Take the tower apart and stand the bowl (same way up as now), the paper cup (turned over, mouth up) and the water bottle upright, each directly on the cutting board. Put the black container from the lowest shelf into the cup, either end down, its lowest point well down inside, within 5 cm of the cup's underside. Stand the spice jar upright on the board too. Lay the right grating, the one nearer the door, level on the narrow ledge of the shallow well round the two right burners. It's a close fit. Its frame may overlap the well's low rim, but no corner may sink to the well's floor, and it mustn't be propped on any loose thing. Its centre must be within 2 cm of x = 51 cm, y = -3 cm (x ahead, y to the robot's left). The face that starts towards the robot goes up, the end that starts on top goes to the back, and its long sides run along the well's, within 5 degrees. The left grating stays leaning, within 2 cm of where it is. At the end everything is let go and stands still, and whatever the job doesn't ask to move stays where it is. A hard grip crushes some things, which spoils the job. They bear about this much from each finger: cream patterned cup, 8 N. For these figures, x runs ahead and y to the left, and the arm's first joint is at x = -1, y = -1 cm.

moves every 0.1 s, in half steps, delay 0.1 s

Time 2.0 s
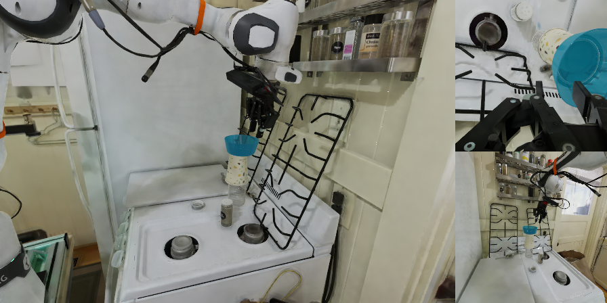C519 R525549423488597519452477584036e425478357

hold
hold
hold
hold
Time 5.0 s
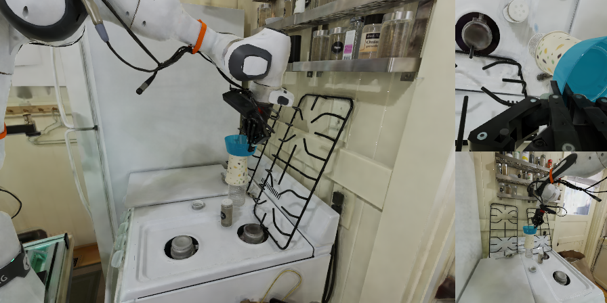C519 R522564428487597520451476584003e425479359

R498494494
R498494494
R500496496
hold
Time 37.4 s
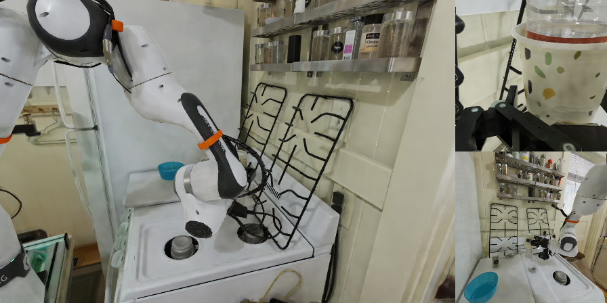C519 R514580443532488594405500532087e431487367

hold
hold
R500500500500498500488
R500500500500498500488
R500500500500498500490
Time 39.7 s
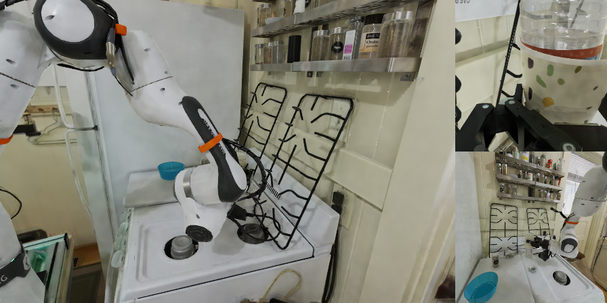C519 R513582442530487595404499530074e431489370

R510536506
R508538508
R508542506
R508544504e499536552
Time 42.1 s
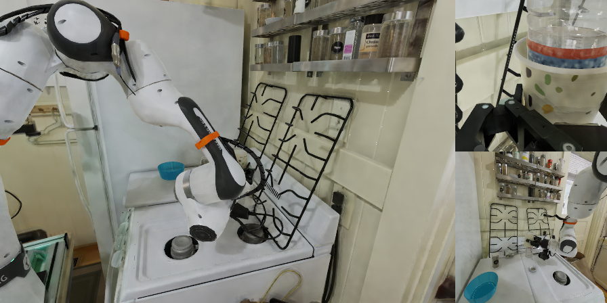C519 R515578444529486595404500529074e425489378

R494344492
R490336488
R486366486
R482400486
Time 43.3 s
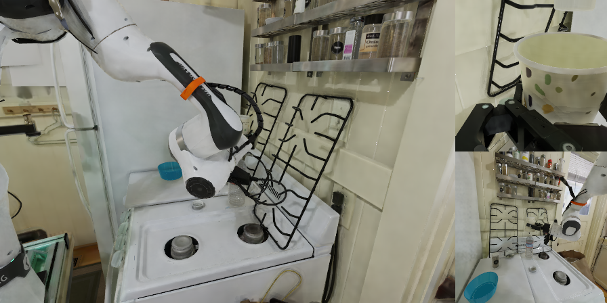C519 R515551443531487594405499531074e412474364

R496492496
R498498496
hold
hold
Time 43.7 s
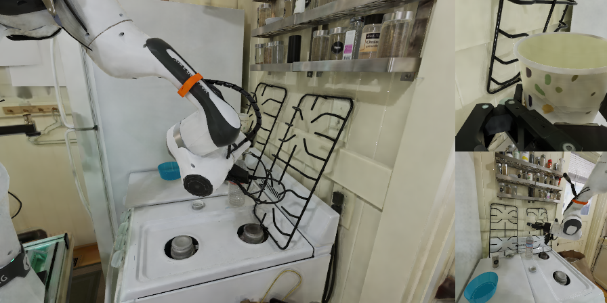C519 R514550443531487594405499531074e411473362

hold
hold
hold
hold
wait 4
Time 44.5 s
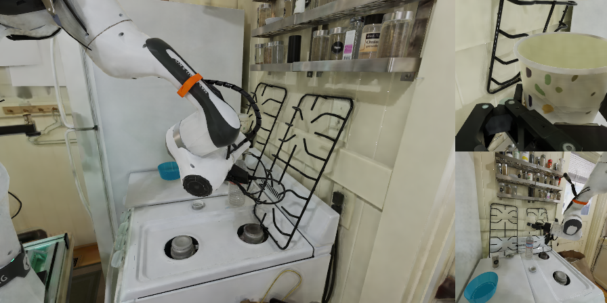C519 R514550443531487594405499531074e411473362

hold
hold
hold
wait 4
R502498502
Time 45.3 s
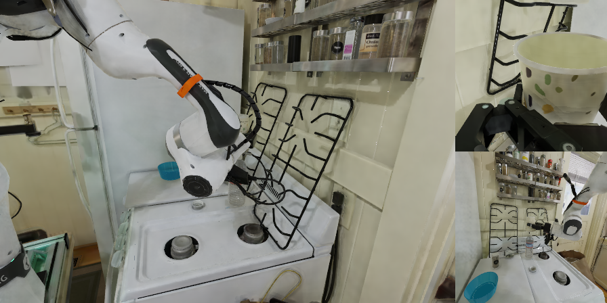C519 R514550443531487594405499531074e411473362

R502496502
R490496500500494516500
R476498498501488534500
R450498491501476576500
R430492481500468608500
R418484473500466626500
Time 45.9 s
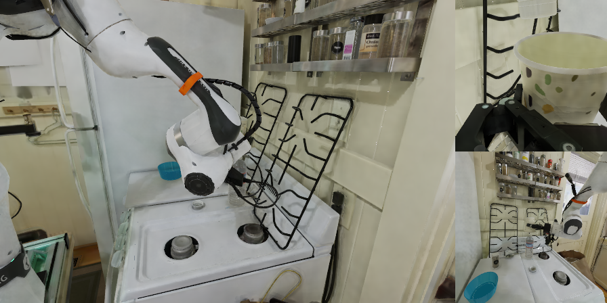C519 R510553444524493597405480523074e411472361

R436476469502476600500
R427478465502476606500
R415488467502472620500
R401494468500468636500
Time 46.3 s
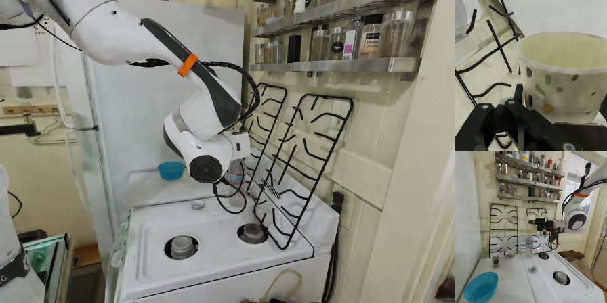C519 R500551442508504600426434508074e408470354

R394500480498472646500
R392508490494476650500
R390522512486486650500
R386536530480492652500
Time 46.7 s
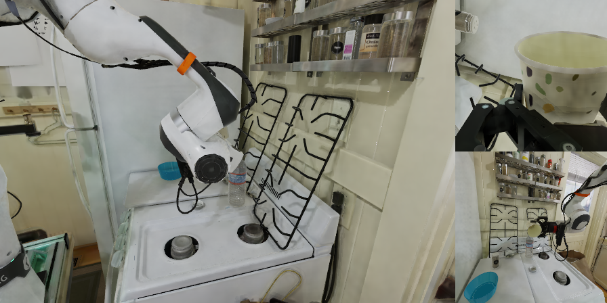C519 R485555441488506599495400505074e407469353

R383546548472498652500
R381554556466502653500
R385558560460506651500
R391558560460510651500
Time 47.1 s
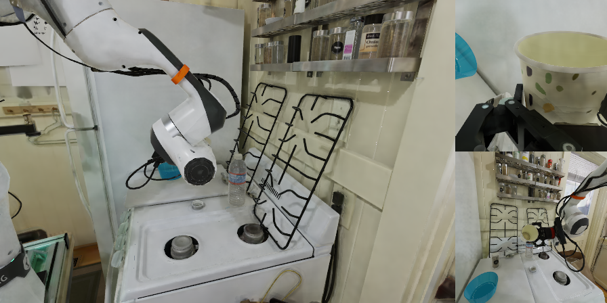C519 R470563448480510597556420520074e406469355

R403562556462510641500
R413570549464510633500
R443594533472510598500
R468614520479510566500e541540575
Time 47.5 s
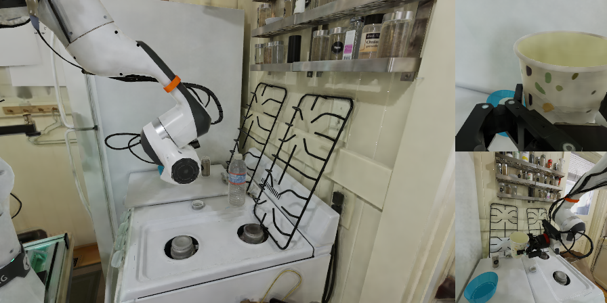C519 R453574458473513595594482529074e406471361

R488628508489508540500e557556585
R502632502496506526500
R514624502500506516500
R518616504502506510500
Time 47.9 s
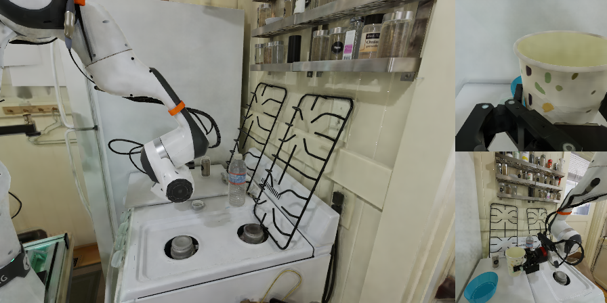C519 R450590458472515595596497528074e411477371

R514588508502504506500
R512564510502504506500
R512536510502504504500
R512518508504504504500
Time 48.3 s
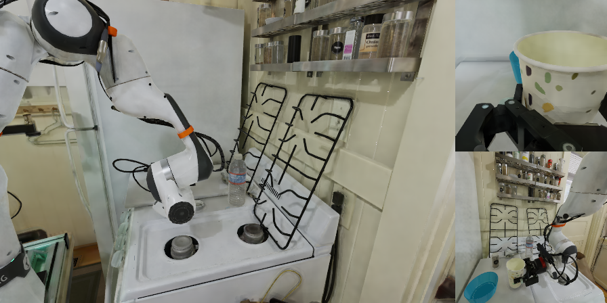C519 R450605458472515595596499528074e417486381

R512506504504504504500
R512504502502506504500
R510504500500506504500
R510504500500506502500
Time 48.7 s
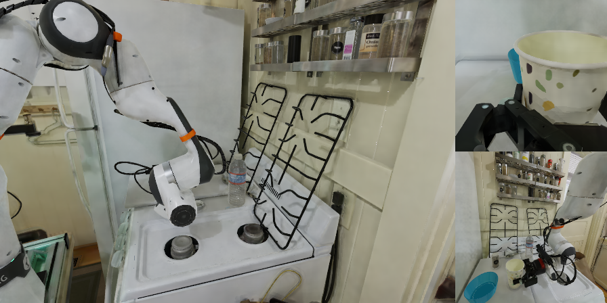C519 R450605459472514595596499529074e419488382

R510504500500506502500
R510504500500506502500
R508504500
R506504500
hold
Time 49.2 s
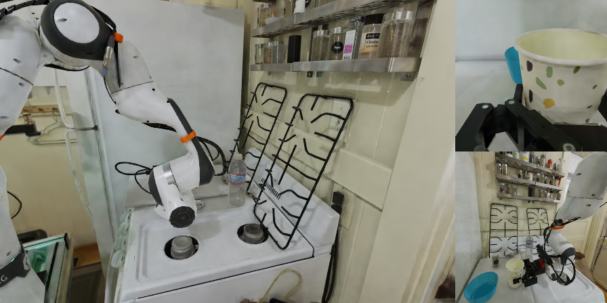C519 R452606459474513596596500526074e419488382

hold
hold
hold
hold
R500498500500500500512
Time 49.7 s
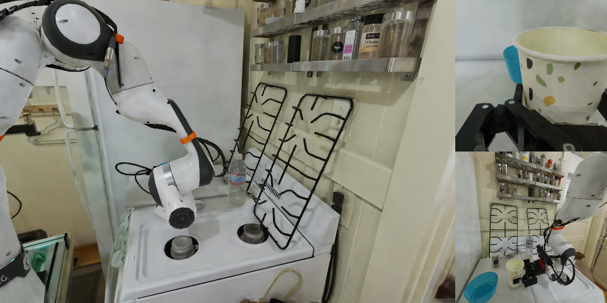C519 R452606459474513596597500526074e419488382

R498498500500500500512
R498498500500500500510
hold
hold
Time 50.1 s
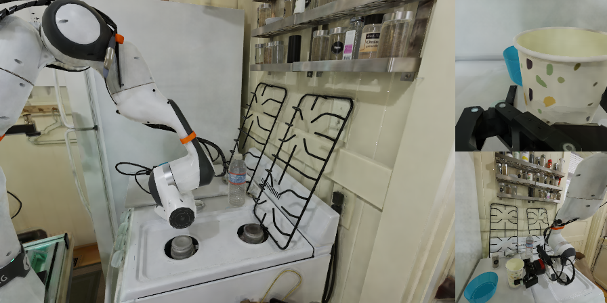C519 R452606459474513596596500526087e419488382

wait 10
R502496486
R506494474
R513492444
R519488416
R520476398498498500500
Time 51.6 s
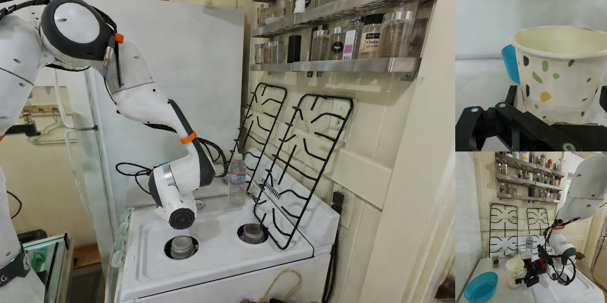C519 R453607457475514596597500525087e420488381

R518464394498496500500
R509420416478490492500
R499380440460484487500
R491342464440480481500
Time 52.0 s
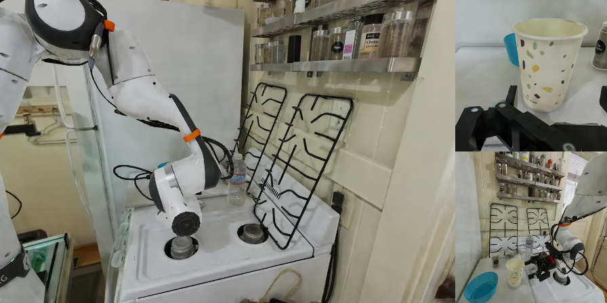C519 R459603441473526593596498529087e416480370

R486308482432478477500
R498308488432480473500
R516324488432480469500
R554368485433478467500
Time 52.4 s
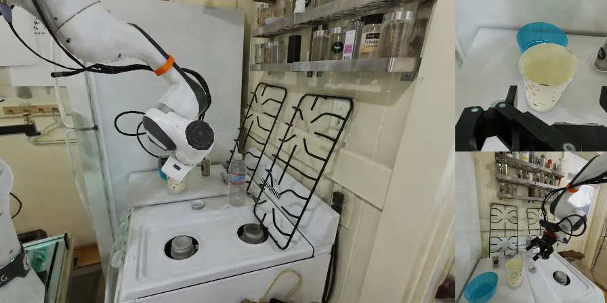C519 R460576440468561572591497542087e400466348

R588408489431476465500
R626452496427472465500
R650482502425470465500
R668506501425470467491
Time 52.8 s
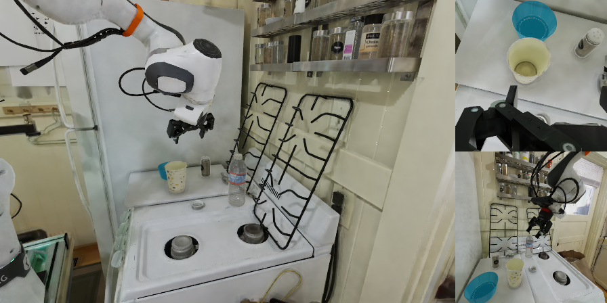C519 R474558439478585548583491555087e396465343

R682520501425472467491
R684532497430476469476
R682534491434480469483
R650534488446486477481e582572623
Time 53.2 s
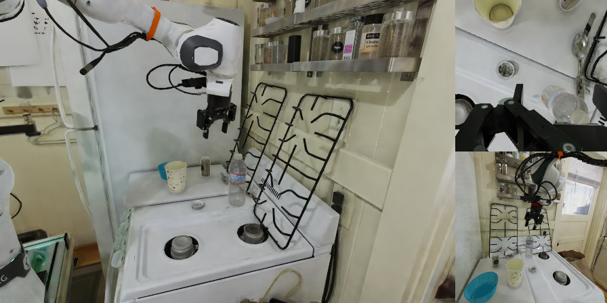C519 R495557440490597523575492566070e403469357

R616530484456490485491e567564593
R572524483468496495500
R540518479476498500500
R518516480480500504500
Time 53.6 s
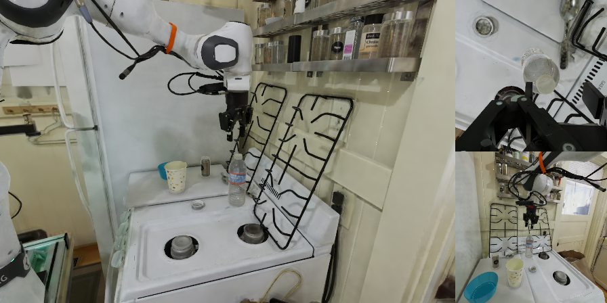C519 R511559441501600508570494571056e410476369

R508516480484500504500
R504518480484500504500
R502520478484502506500
R502520482486502506500
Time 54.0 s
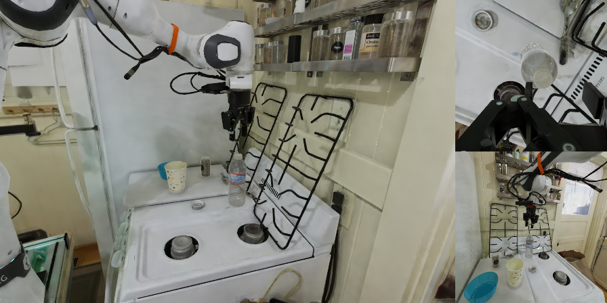C519 R512559440501600504570497571056e412477371

R502516490492502504500
R502508496
hold
R498496500
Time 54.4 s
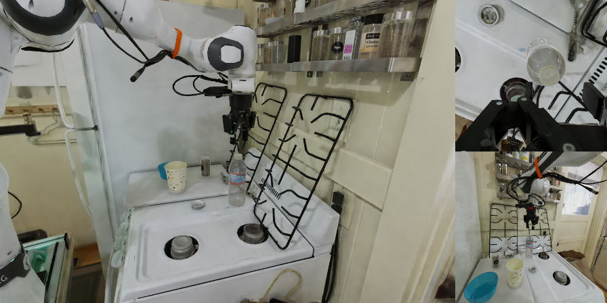C519 R513562439499600500571501571056e413479373

R496494500
R496496498
R496498498
R496498498
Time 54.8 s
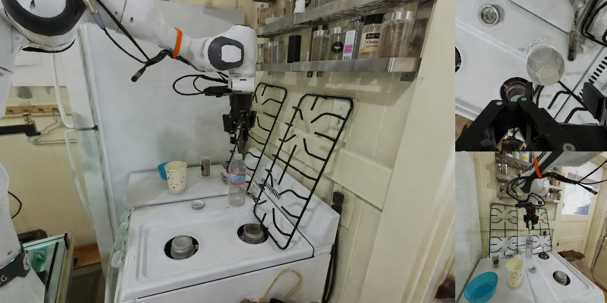C519 R513561439499600500571501571056e413479373

R496498498
R496498498
R496498498
R496498498
R496500498
R496500498
R496502498
R496502498
R496502498
R496502500
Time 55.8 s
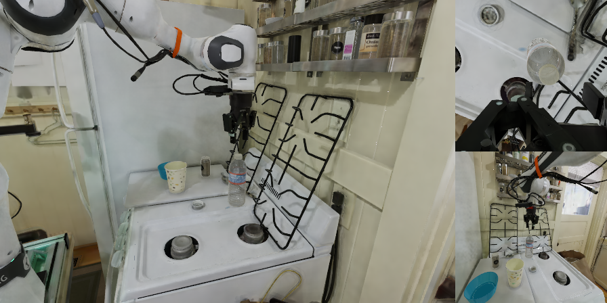C519 R513561438499600500571501571056e413478373

hold
hold
hold
hold
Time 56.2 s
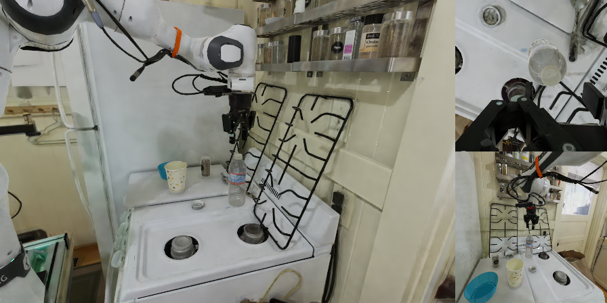C519 R512561438498600500571501571056e413478372

hold
R502512500
R502524500
R504546500
R504566500
R506572502
R508572504
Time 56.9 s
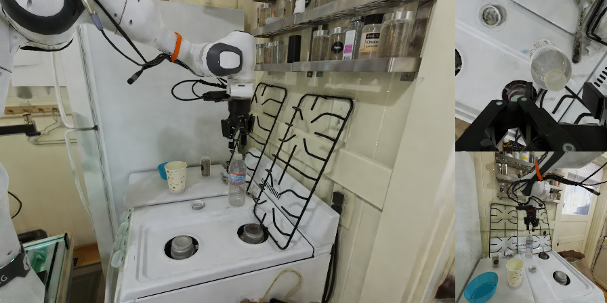C519 R511568437498600500571501571056e413478373

R510558506
R512544508
R512528510
R512516510
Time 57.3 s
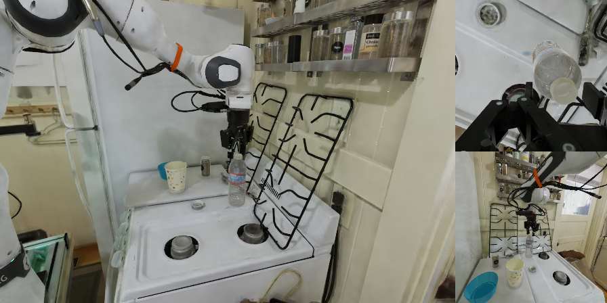C519 R511574437499600499571502570056e413479373

R512510510
R512508510
R512508510502498500460
R512508510502498500460
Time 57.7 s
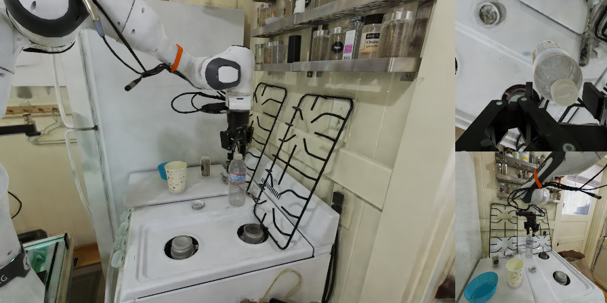C519 R511575437499600499571501570055e413479374

R512508508502498500460
R512506506500498498460
R512504504500500498465
R508502502500500500472
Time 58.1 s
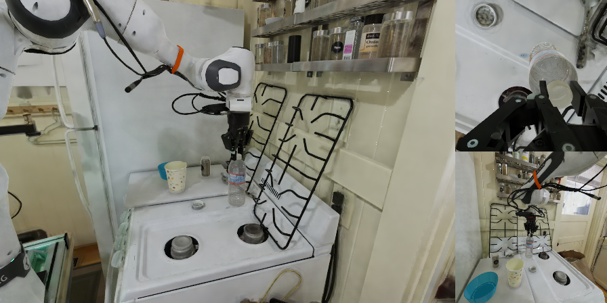C519 R511576438499600501571500571028e414480374

R508502502500500500472
R506502500498500500472
R504500500
hold
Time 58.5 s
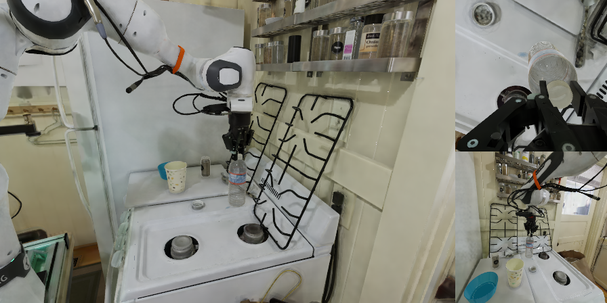C519 R512576438499600501571500571028e414480375

hold
hold
hold
hold
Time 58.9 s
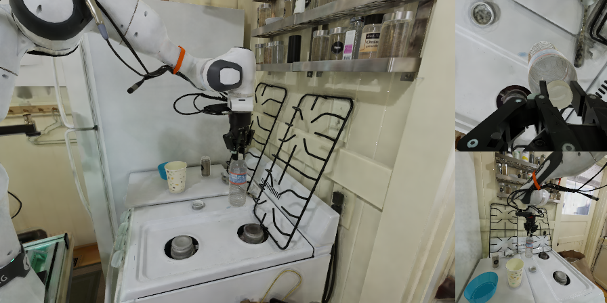C519 R513576438499600500570500571028e414480375

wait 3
R498490498
R498478498
R498450500
R498422500
R478414518502492498490
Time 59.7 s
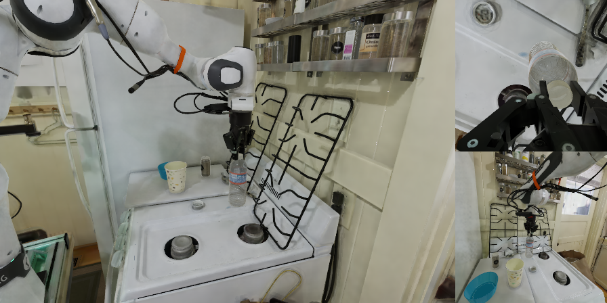C519 R513574438498600500571502571028e414480375

R459416535502482498490
R429436553502472498490
R409452565500464498490
R397466574500458498490
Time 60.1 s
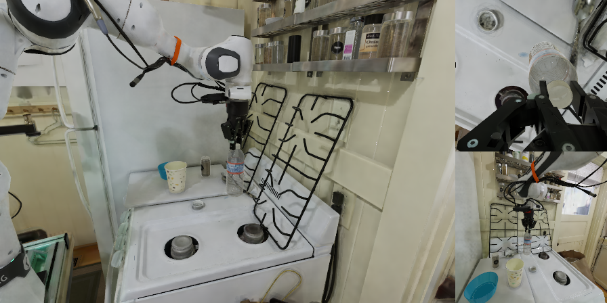C519 R508567444498600500565501576028e412480375

R393472572500456498490
R393474568500456500490
R395472562502456500490
R415486543502464500490
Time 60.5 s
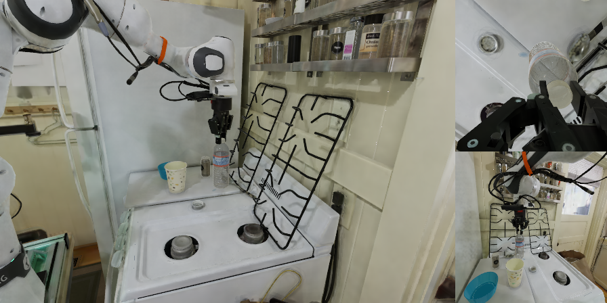C519 R493567459498600499545502589028e408479378

R432498527502472498490
R458510505502482498490
R478516494502490496490
R490512490504494496490
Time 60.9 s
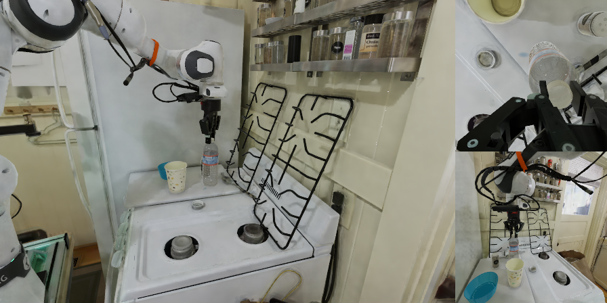C519 R485570464497600498536503593028e406479379

R494506492504496496490
R494498496504496496490
R494494498506496496490
R494494498504496496490
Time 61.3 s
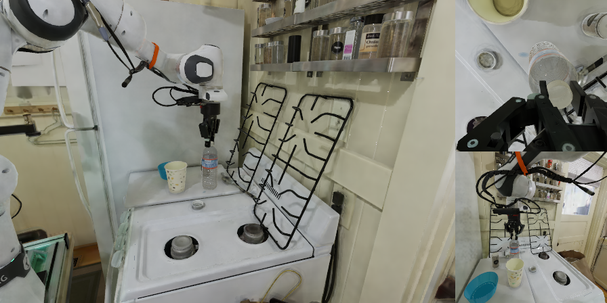C519 R485572463497600498535503594028e406479379

R494496498504496496490
R494496498504496496490
R494496498504498496490
R494496496504498496490
R494496496
R494496496
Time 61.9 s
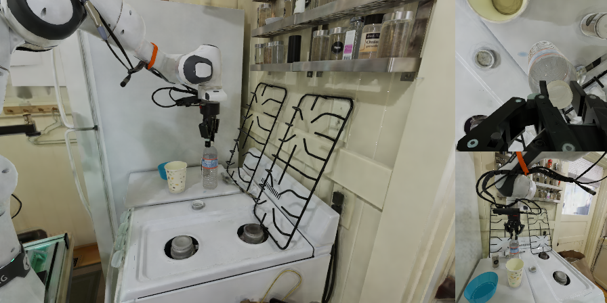C519 R485572463498600499534502594028e406479378

R496494496
R498494498
R498494500
R498494500
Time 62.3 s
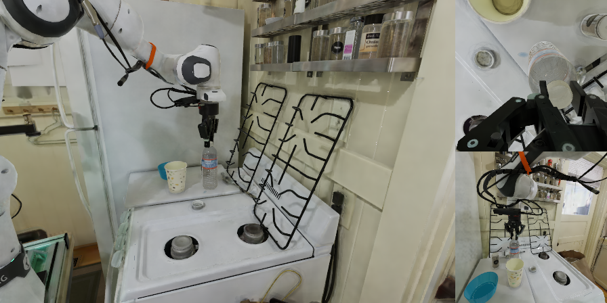C519 R485573463499600500534500594028e405478377

R500494500
R500494500
R500494500
R500494500
R500494500
R500496500
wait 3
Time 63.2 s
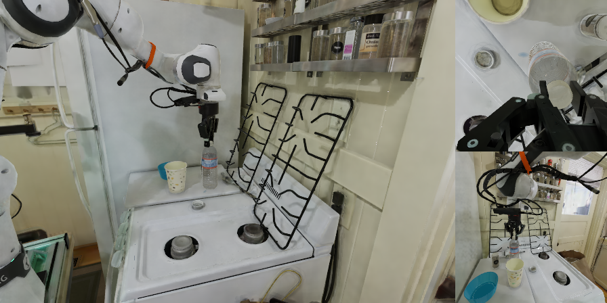C519 R484572463499600500534500594028e405478376

hold
hold
R500498500500500500528
R502498502500500500528
R502498502500500500528
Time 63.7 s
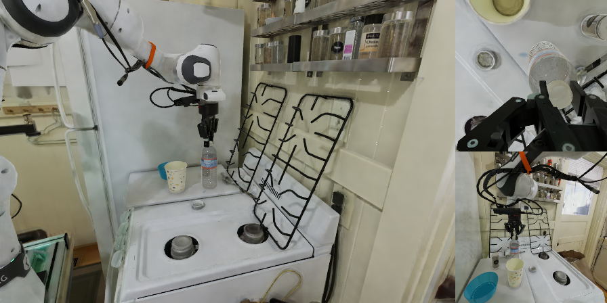C519 R484572463499600500534500594035e405477376

R500500500500500500521
R500508498500500500512
R500510498
R500512498
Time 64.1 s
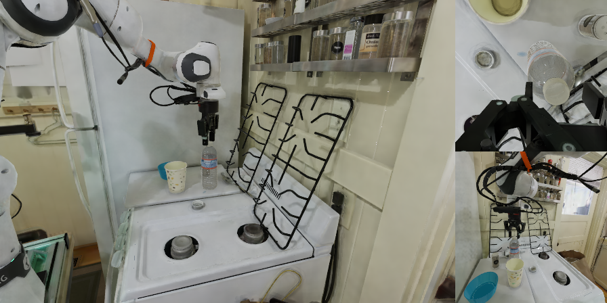C519 R484570463499600500534500594056e405477376

R500512498
R500512498
R502510500
R502506502
R504504502
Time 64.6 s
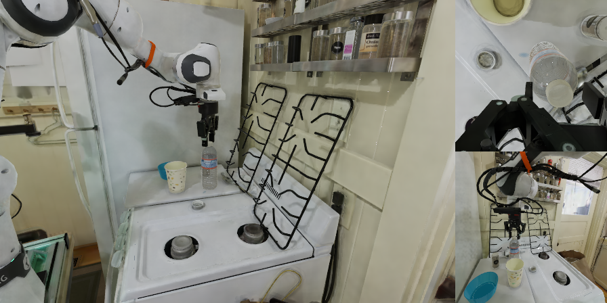C519 R484572462498600500534501594056e405477376

R504502504
R504500504
R504500504
R502500504
R502500502
